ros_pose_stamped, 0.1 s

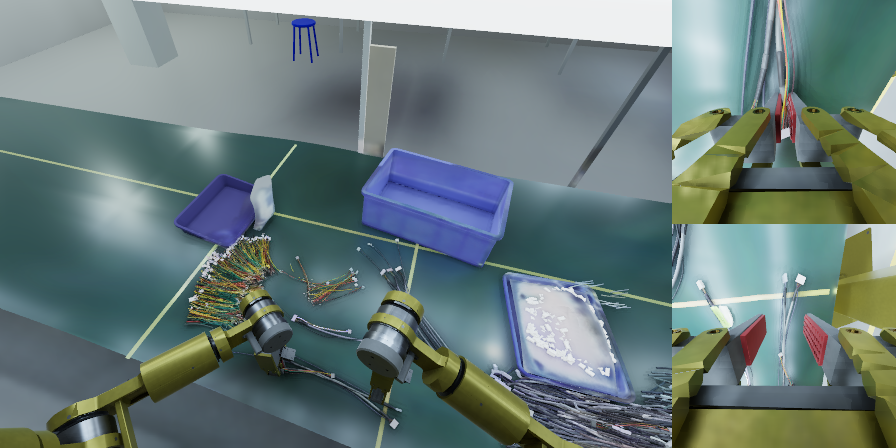R 299 -100 142, 0 0 -100, -92 38 0, 42. L 380 158 16, 0 0 -100, -99 14 0, 7. Base. Camera 61 -1 928, 69 0 -73, 0 -100 -1
right_pose: {position: {x: 0.2989, y: -0.1002, z: 0.1423}, orientation: {x: 0.556, y: -0.831, z: 0.001, w: 0.002}}
right_gripper: {position: 0.0422}
left_pose: {position: {x: 0.3802, y: 0.1581, z: 0.0158}, orientation: {x: 0.655, y: -0.756, z: 0.000, w: 0.002}}
left_gripper: {position: 0.0065}
base: {forward: 0.0000, left: 0.0000, turn_left: 0.000}

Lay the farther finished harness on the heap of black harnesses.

right_pose: {position: {x: 0.2988, y: -0.1002, z: 0.1422}, orientation: {x: 0.556, y: -0.831, z: 0.000, w: 0.003}}
right_gripper: {position: 0.0439}
left_pose: {position: {x: 0.3800, y: 0.1579, z: 0.0156}, orientation: {x: 0.655, y: -0.756, z: 0.000, w: 0.002}}
left_gripper: {position: 0.0000}
